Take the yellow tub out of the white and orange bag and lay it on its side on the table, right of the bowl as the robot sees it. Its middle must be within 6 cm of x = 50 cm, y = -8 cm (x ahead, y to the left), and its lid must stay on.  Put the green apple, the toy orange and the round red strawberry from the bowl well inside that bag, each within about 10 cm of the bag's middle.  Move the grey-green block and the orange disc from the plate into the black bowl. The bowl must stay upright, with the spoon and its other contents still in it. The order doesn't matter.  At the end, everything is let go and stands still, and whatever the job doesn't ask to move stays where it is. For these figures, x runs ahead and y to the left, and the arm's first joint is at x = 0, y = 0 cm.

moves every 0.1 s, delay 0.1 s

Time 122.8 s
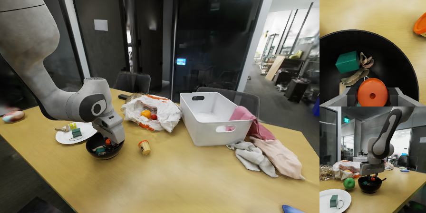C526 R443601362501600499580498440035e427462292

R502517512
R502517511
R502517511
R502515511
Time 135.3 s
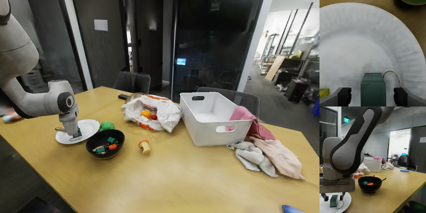C526 R384610393501600501548501412054e405478312

hold
hold
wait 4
R500499499500499500495
R500499499500499500495
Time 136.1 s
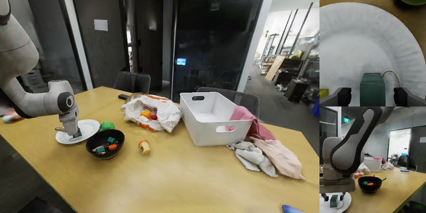C526 R384611392501600501548500412054e405478312

R500499499500500500493
R500499499500500500493
R500499499500500500493
R500499499500500500493
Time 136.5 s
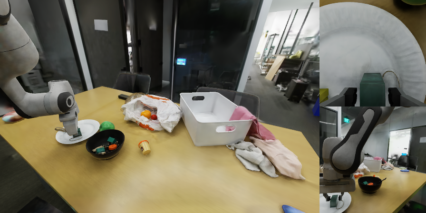C526 R384611392501600500549500413037e405478312

R500499499500500500493
R500499499500500500493
R500499499500500500493
R500499499500500500493
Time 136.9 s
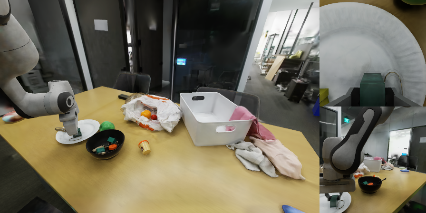C526 R384611392501600501549500413027e405478312

R500499499500500500495
R500499499500500500506
R501486499
R501472499
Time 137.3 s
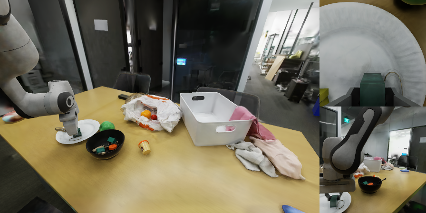C526 R384611392501600500549500413026e406478312

R512457493
R523445488
R535450480
R543460474
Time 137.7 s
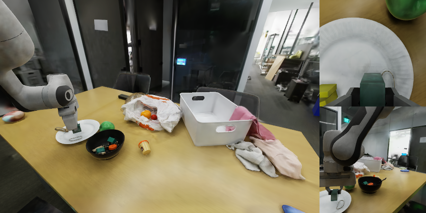C526 R387601392502600500549499413026e407473308

R546471470
R545479469
R543482470
R541482472
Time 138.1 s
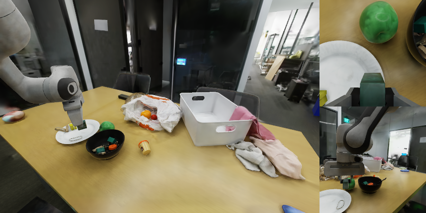C526 R401593386502600500549499413026e413466299

R540481473
R540480474502501502500
R540480474502501503500
R541482474502501503500
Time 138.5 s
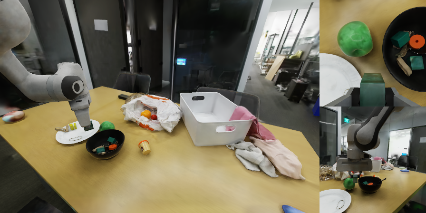C526 R413589379503600499549498413026e417461292

R541484473502501503500
R533488477502501503500
R526502481502501503500
R518515485502502502500
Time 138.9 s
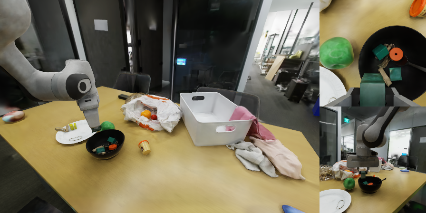C526 R426586373502600499550498413026e420458286

R510516491502502502500
R505522496503502502500
R502525501503501502500
R502523504503501502500
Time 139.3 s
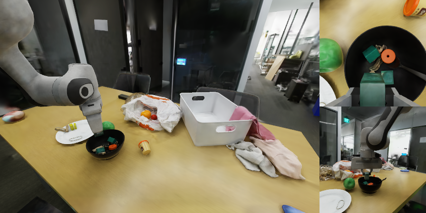C526 R429590369502600499550498413026e421458286

R502524505502501502500
R502522505502502502500
R501520506502502502500
R501517506502502502500
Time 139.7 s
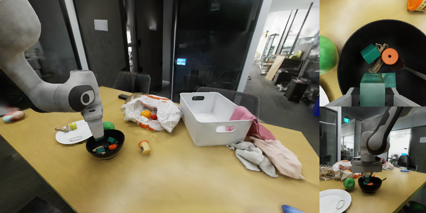C526 R430595368502600499550498413026e421460290

R501516506502502502500
R501515506503502502500
R501514506503502502500
R501514505503501502500
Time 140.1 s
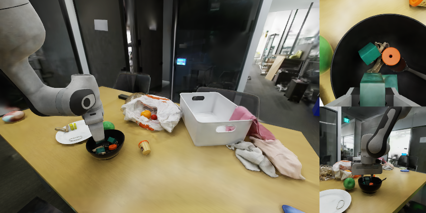C526 R430599368502600499550498413026e421462293

R500512505502501502500
R500509505502502502500
R500507506502502502500
R500505507503502502500
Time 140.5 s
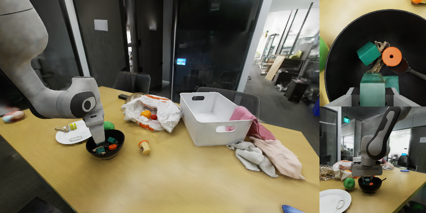C526 R430601367502600498550497414026e421462294

R500505507503502502500
R500505507503502502500
R500505505
R501504504
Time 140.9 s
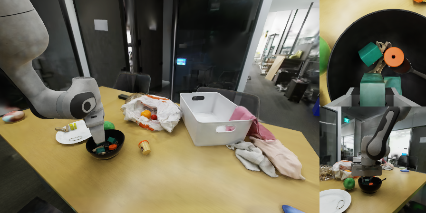C526 R430601368501600500549500413026e421463295

R500502503
R500500503
R500499502
hold
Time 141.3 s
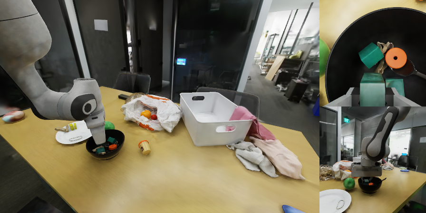C526 R430602369500600501549501413026e422463296

hold
hold
hold
R500500499499500500517
R500500499499500500517
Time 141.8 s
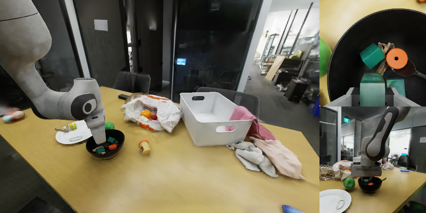C526 R430602369500600501549501413028e422464296

R500500499499500500513
hold
hold
hold
